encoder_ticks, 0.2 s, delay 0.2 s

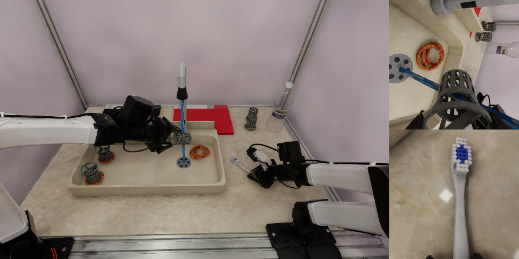R joints 5 61 11 -4 -24 -27, 226 -313 14, 51 44 -73, 64 -77 -2, 28. L joints -53 98 70 -7 4 -87, 286 -8 176, 42 -70 -57, 29 -49 82, 58. Camera -199 -35 638, 75 -7 -66, -7 -100 2
2100,2741,2177,2006,1779,1736,28,1441,3164,2840,1970,2098,1063,58

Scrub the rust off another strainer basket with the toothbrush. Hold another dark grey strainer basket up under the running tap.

2101,2657,2274,1816,1782,1749,28,1444,3164,2820,2019,2110,1065,17
